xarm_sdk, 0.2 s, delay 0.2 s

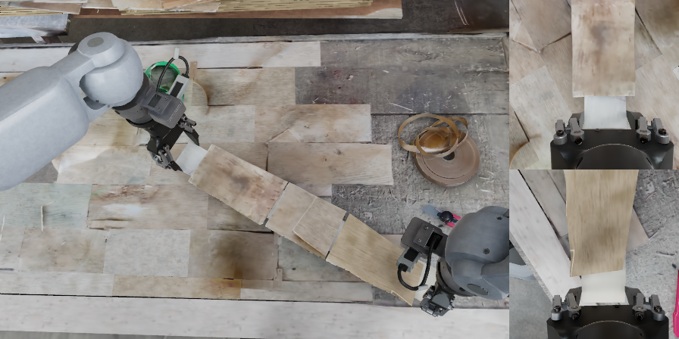R 221 -256 53, -4 -8 -100, 88 -48 0, 65. L 471 204 52, -9 -18 -98, -88 48 -1, 63. Camera 157 -2 857, 33 8 -94, 3 -100 -8
right.set_servo_cartesian([220.8, -255.9, 53.2, 179.8, 5.5, 61.3])
right.set_gripper_position(611)
left.set_servo_cartesian([470.8, 204.4, 51.8, -179.4, -11.6, -118.7])
left.set_gripper_position(593)

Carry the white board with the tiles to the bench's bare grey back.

right.set_servo_cartesian([219.5, -256.6, 55.6, 180.0, 5.7, 61.3])
right.set_gripper_position(451)
left.set_servo_cartesian([470.5, 204.0, 52.9, -179.6, -11.6, -118.8])
left.set_gripper_position(451)
